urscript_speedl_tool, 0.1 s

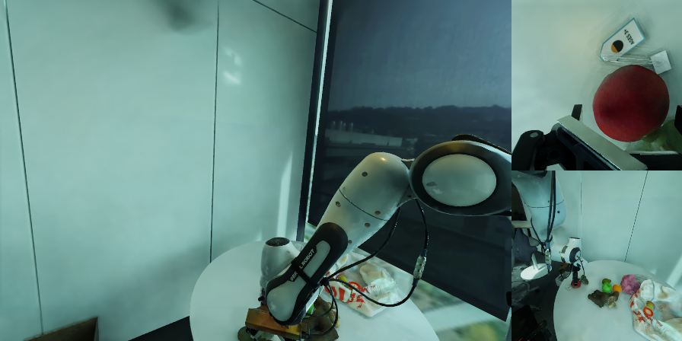R 88 622 538, 2 100 -2, -97 2 24, 88. Camera 684, 1 14 99, 100 -7 0

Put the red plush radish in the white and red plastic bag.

speedl(in_tool([0.002, 0.000, 0.036, 0.00, 0.00, 0.00]), a=5)
rq_move(1)
